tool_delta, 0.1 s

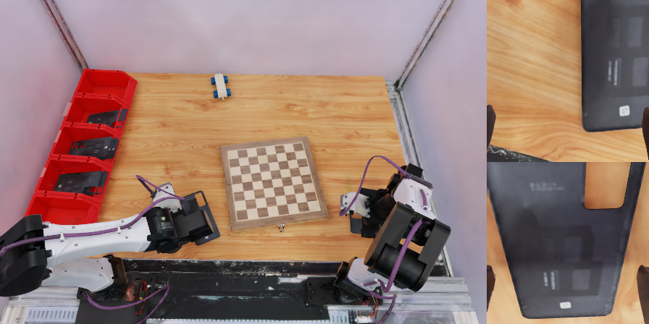R 414 965 343, -10 99 6, 12 -5 99, 92. L -156 930 303, -9 82 56, 92 -15 36, 91. Camera 992, 1 87 49, 100 -1 0

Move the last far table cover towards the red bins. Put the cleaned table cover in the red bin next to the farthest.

R500500500500500500501 L488535505499509496501
